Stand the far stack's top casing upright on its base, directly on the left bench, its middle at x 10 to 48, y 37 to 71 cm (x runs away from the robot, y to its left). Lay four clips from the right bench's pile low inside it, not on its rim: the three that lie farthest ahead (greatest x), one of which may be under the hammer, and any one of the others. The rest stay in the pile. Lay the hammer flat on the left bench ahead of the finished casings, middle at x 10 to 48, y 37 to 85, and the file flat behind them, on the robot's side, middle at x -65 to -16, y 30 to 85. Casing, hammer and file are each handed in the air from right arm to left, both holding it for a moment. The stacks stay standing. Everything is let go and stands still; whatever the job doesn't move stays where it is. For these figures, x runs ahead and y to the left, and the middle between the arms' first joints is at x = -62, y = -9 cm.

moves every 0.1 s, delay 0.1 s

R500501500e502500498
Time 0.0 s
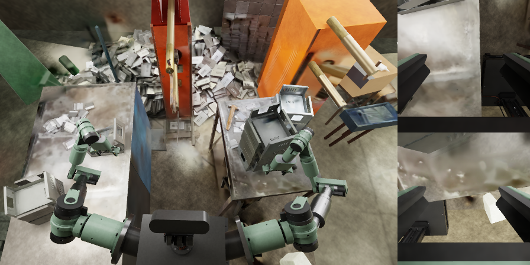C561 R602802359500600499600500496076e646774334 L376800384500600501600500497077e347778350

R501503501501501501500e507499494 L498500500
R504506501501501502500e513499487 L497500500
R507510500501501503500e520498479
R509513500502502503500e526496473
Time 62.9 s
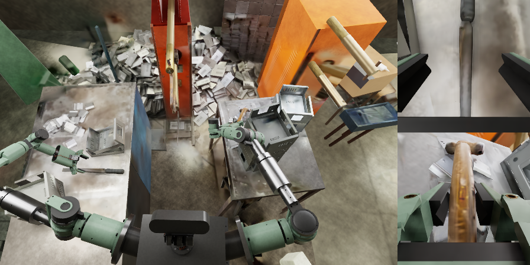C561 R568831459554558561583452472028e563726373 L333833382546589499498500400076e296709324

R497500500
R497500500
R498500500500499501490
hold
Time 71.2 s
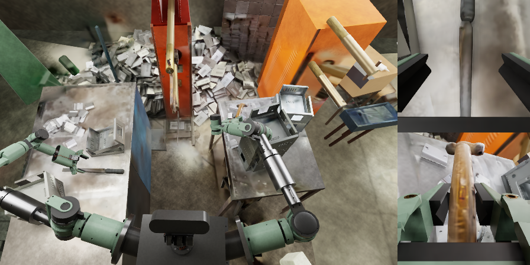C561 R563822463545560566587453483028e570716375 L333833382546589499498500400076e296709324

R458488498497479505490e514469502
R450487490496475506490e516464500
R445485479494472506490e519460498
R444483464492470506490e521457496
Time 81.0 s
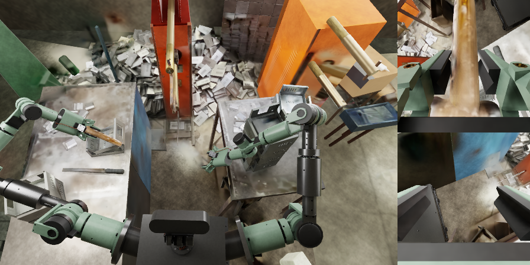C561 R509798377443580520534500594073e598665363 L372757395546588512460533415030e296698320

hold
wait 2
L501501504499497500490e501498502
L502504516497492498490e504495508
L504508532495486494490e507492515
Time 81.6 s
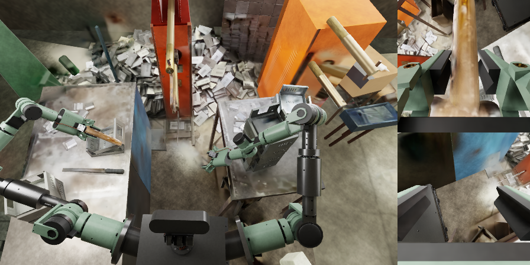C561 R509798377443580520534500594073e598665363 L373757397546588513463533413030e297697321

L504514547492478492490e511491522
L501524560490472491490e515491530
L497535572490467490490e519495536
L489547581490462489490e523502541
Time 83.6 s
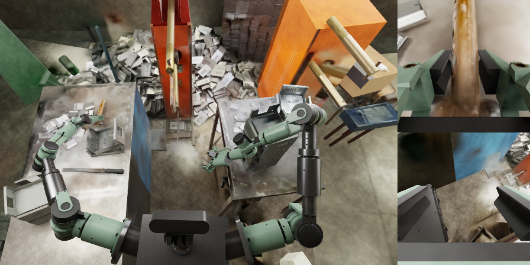C561 R509798377443580520534500594073e598665363 L325847481503575566600500495030e333738364

L498505500
L496511500
L496513499
L498511498
L499508499
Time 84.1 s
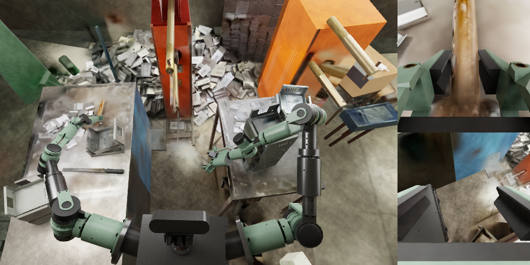C561 R509798377443580520534500594073e598665363 L323850481503574567600500495030e334743363

L499505500500500500520
L500502500500500500520
L501501499500500500519
L500501499500500500507
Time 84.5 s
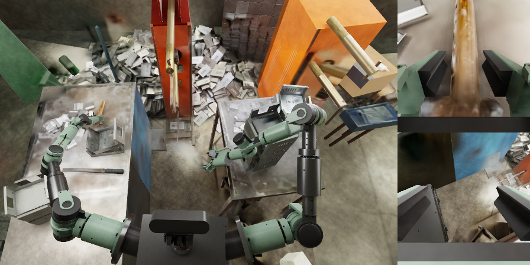C561 R509798377443580520534500594073e598665363 L323851482503574567600500495046e335745363

hold
hold
hold
L500481497500500500526
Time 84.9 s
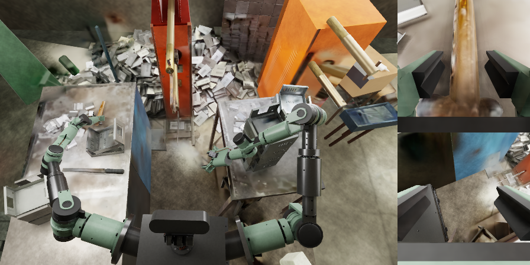C561 R509798377443580520534500594073e598665363 L323851482503574567600500496049e334743363

L500462494500500500526
L498451496501500501520
L497451495
L499469499e491470497
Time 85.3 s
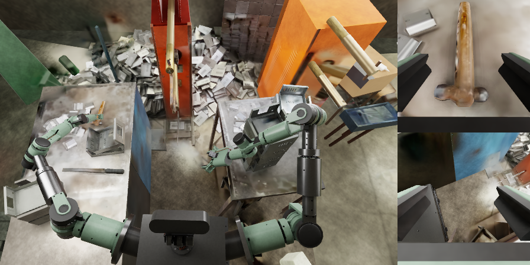C561 R509798377443580520534500594073e598665363 L323838478503575566600500496075e328727363

L499488502e495495496
hold
hold
hold
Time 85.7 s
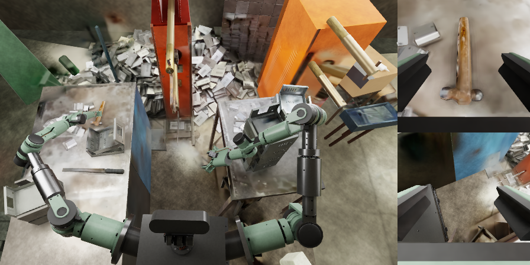C561 R509798377443580520534500594073e599665363 L324832479503574567600500496075e326720363

hold
R499498509502502500500e499499500
R499491537506507500500e503500500
R502481573511513500500e508501500
R511469601514521500500e513502500
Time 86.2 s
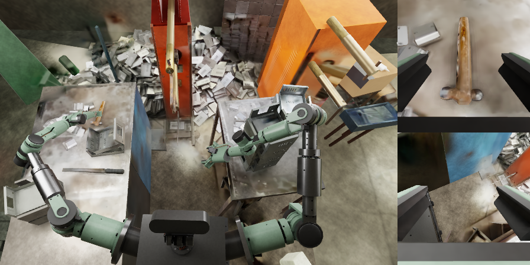C561 R508795388445578529540494592073e599665363 L324832479503574567600500496075e326720363

R526459617515526499500e516503500
R545453622513530497500e519504500
R565450615509533496500e521505499
R581452597504534497500e522505499
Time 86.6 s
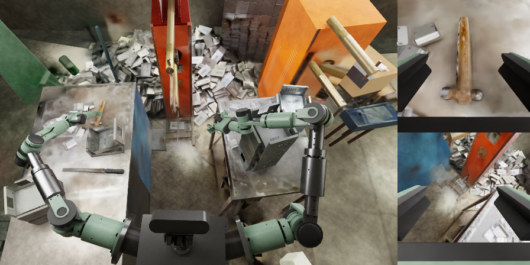C561 R524777437467570563570474567073e606666362 L324832479503574567600500496075e326720363

R589457575499533498500e522505498
R588465551494530499500e520506498
R579473530490526501500e518506498
R565479514488521503500e516505498
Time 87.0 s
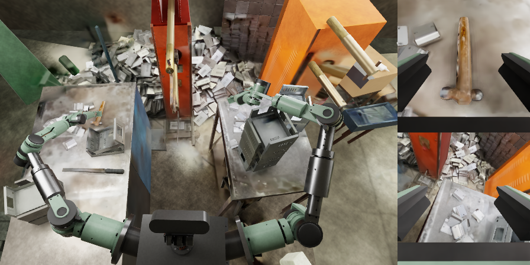C561 R561760465500573568591472530073e615668361 L324832479503574567600500496075e326720363

R549485503488516505500e513504498
R533490498491511505500e510503498
R518494498495506503500e506502499
R507498499498502501500e502501500
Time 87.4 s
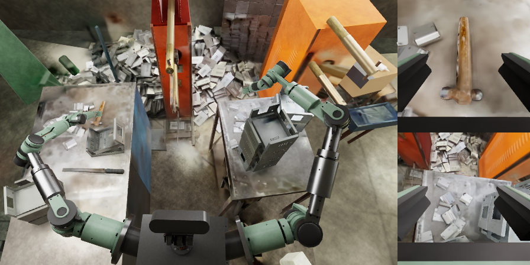C561 R579754466509583556597480514073e620669360 L324832479503574567600500496075e326720363

hold
hold
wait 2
R507504501499501501500e504504501
R529516505496503503500e513512502
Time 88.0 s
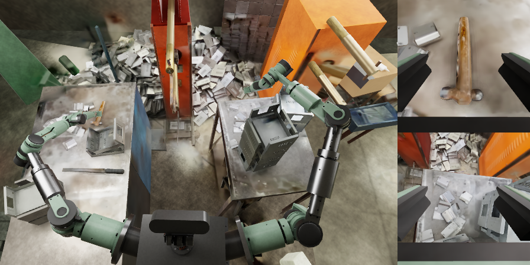C561 R580754466508583555597482513073e621671360 L324832479503574567600500496075e326720363

R557530509493506505500e524523502
R583541510491510507500e534531501
R603546507492512509500e540536497
R616546501494513509500e543536491
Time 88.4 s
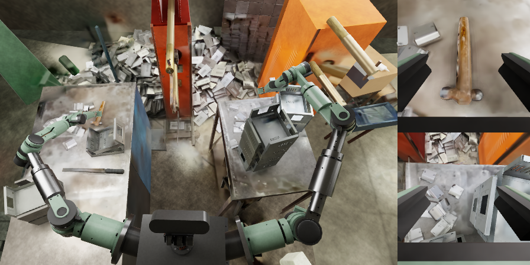C561 R606766469505589546599491506073e631680360 L324832479503574567600500496075e326720363

R621541494496513507500e541533488
R612532487498512504500e535528486
R591523485499510502500e527520487
R557513489500506501500e516512492
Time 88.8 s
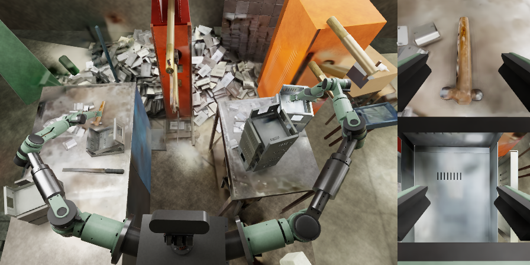C561 R655782465506591540599498489073e647692355 L324832479503574567600500496075e326720363

R522505495e506505496
R504501499
hold
hold
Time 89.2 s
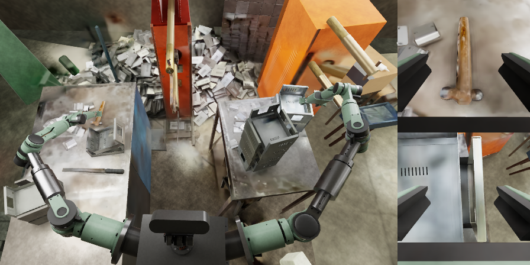C561 R665784462507591540599499485073e650695353 L324832479503574567600500496075e326720363

hold
R498502502500497501460
R496504504500494501460
R498504502500497501460
R499502500500500500466
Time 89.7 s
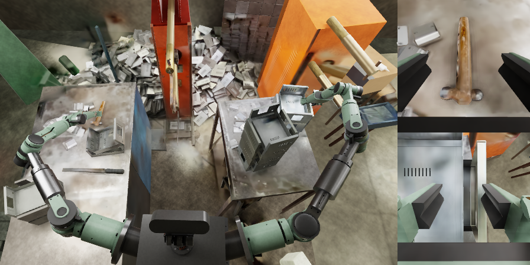C561 R664785463504591541600500490037e650696353 L324832479503574567600500496075e326720363

R500500500500500500485
hold
hold
hold
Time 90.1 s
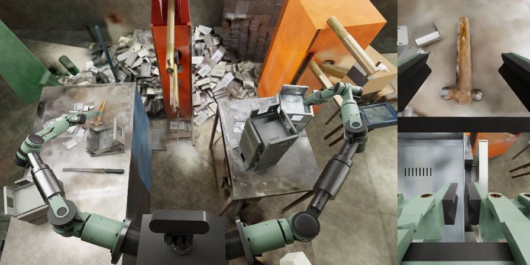C561 R664785463504591541600500490011e650696354 L324832479503574567600500496075e326720363

hold
R500506500
R500512500
R500512499
R500511500
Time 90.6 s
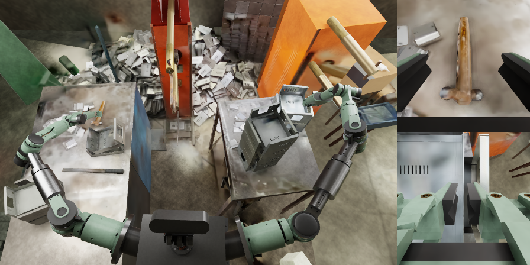C561 R664788463504591540600500490011e650698354 L324832479503574567600500496075e326720363

R500511500
R500512500
R500512500
R500508499500500500489
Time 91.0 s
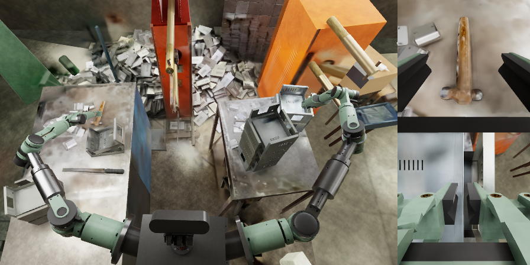C561 R664792463504591540600500490011e650700354 L324832479503574567600500496075e326720363

R500502500500500500489
R500500500500500500495
hold
hold
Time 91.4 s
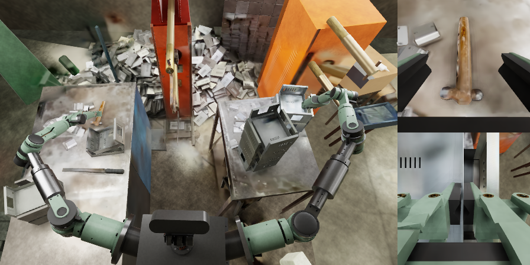C561 R664794463504591540600500491003e650700354 L324832479503574567600500496075e326720363

hold
R500493500
R500486500
R500476502
R500469504
R500467505
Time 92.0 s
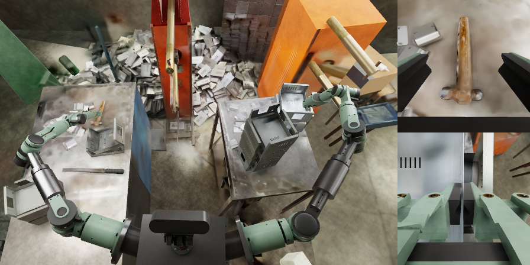C561 R664787463504592540600499491003e649698354 L324832479503574567600500496075e326720363

R500467505
R499480503
R499494501
hold
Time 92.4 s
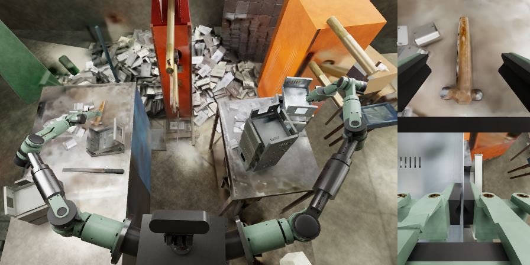C561 R664778464504592540600499491003e648694355 L324832479503574567600500496075e326720363

hold
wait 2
R490499504e495499503
R462497511500498500498e486496509
R428494519501496500498e476492514
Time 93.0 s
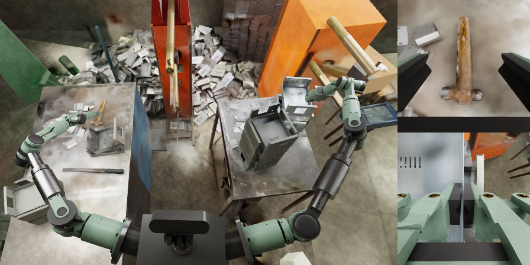C561 R661777465504592540600499491003e646693356 L324832479503574567600500496075e326720363

R398490522502494500498e467487517
R381485520504493499498e460483518
R374481513505492499498e456481516
R379480504505491499498e456481513
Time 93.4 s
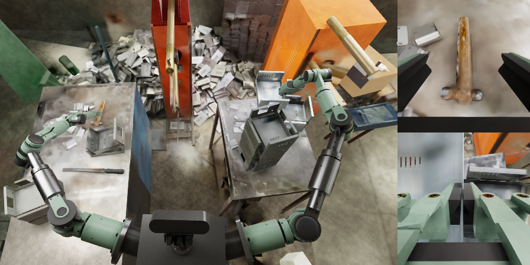C561 R618773475501590544600499498003e632688363 L324832479503574567600500496075e326720363

R393481498505492499498e460482509
R416485494505494499498e468485505
R449491494504496499498e481490502
R481496498e493496501
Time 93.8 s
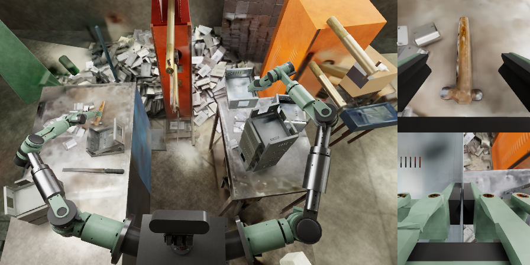C561 R577767475497587549600499508003e618682367 L324832479503574567600500496075e326720363

R497499500
hold
hold
hold
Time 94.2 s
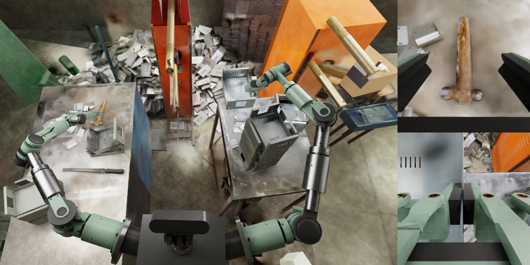C561 R575766475498586550600497509003e616681367 L324832479503574567600500496075e326720363

hold
R496505500501499499498e497501501
R484520498503496494498e489502504
R467539492506490489498e478503507
R449555480508483488498e471503508
R437567464507477489498e466504508
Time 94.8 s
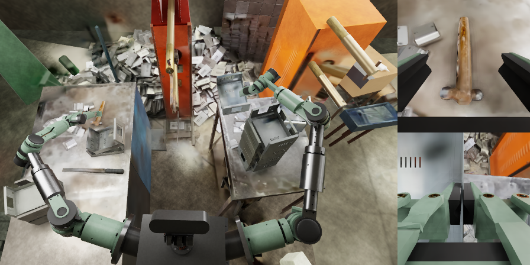C561 R566777473501583556598487517003e610682369 L324832479503574567600500496075e326720363

R431574445504472491498e463505507
R434576427500470495498e463506506
R448570418496472497498e467505504
R465556424494478498498e473504502
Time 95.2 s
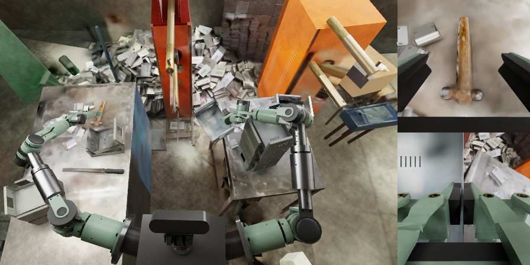C561 R538808448486582556582478552003e597684372 L324832479503574567600500496075e326720363

R481535449495486499498e483503501
R494513481498494499498e494501500
R500502497
hold
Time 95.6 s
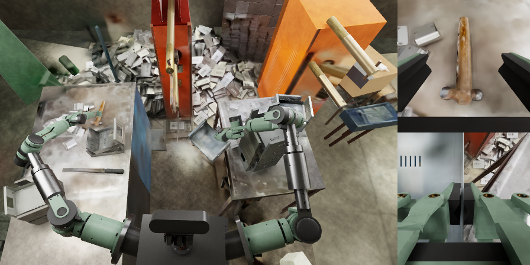C561 R530820431478585549572480567003e590685373 L324832479503574567600500496075e326720363

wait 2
R496501500500499501498e496500500
R485503501501494503498e488500500
R472507497502488504498e478501499
R463513486500483505498e468502498
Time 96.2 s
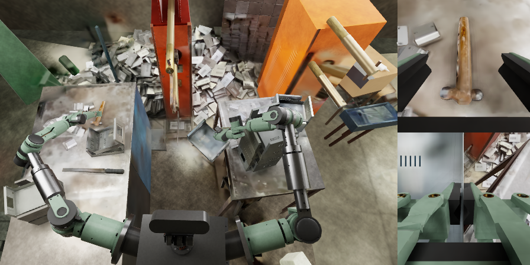C561 R526821432473583548569482570003e586685372 L324832479503574567600500496075e326720363

R463520472497479504498e463503497
R471525458492476500498e461503495
R485528449489475496498e461503493
R500526450488480493498e468503493
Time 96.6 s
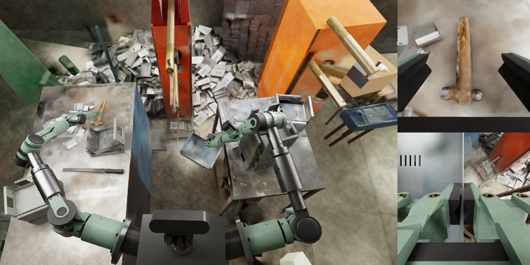C561 R512829418457585530545491589003e572686371 L324832479503574567600500496075e326720363

R509521459489486492498e474503494
R510513476494490493498e484502496
R504505491498496497498e494501498
R501501498
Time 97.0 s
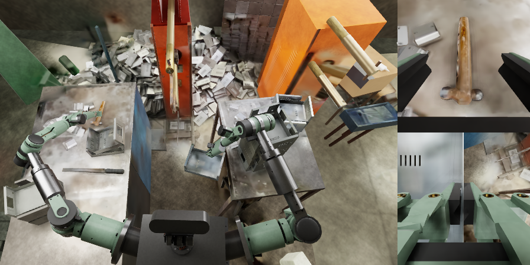C561 R515836405461591512528499596003e562687369 L324832479503574567600500496075e326720363

hold
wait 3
L502498500499501499500e498501498
L508492498498501498500e496494497
L516484496497501497500e495484497
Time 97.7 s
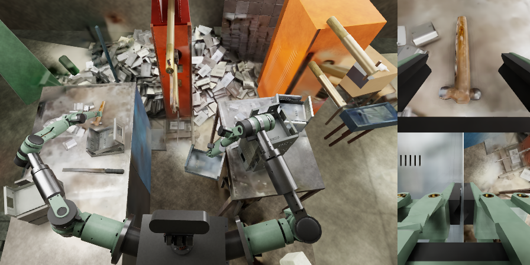C561 R515837404462592512528499596003e562687369 L325832479504575566600499495075e326719362

L523475493496504498500e494476495
L526467491496504497500e491470492
L527463486496503497500e489467489
L527459482496502498500e488466485
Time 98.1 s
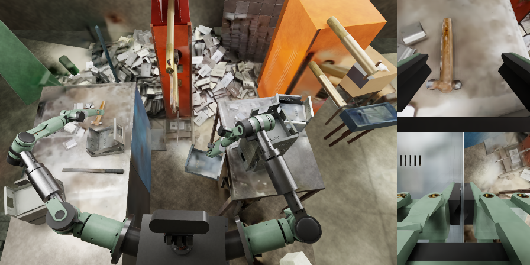C561 R515837404462592512528499596003e562687369 L334822474510579561599494492075e322710359

L526457480496503499500e487467482
L525456479497502499500e486470480
L523456479e486473478
L521457481e486478477
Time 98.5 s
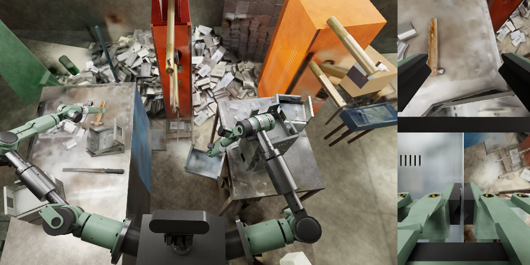C561 R515837404462592512528499596003e562687369 L345805464513582556599490491075e317697352

L520459483502501501500e487483478
L518463485503500501500e488487480
L515468489503500500500e490491483
L511476493503500500500e493494488
